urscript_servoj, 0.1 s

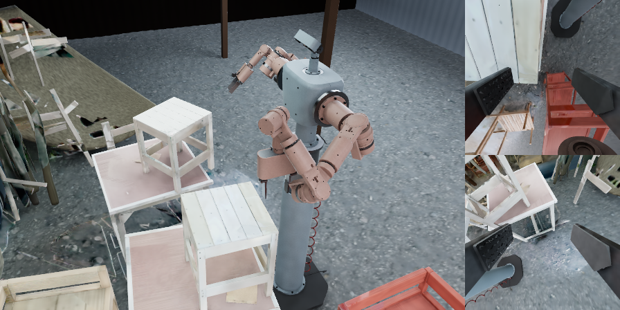R joints 42 -62 3 -93 89 91 -42, 109 -778 343, 67 -3 -74, -24 -95 -18, 82. L joints -156 -60 121 -104 106 -138 -146, 360 427 505, -1 0 -100, -100 -1 1, 82. Camera 906 1477 1471, -28 -78 -56, -94 34 0
servoj([0.7338, -1.0853, 0.0583, -1.6256, 1.5606, 1.5956, -0.7280]) # right
rq_move(1) # right
servoj([-2.7169, -1.0488, 2.1133, -1.8108, 1.8438, -2.4047, -2.5529]) # left
rq_move(0) # left

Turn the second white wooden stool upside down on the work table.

servoj([0.7442, -1.1098, 0.0490, -1.6243, 1.5595, 1.5894, -0.7289]) # right
rq_move(4) # right
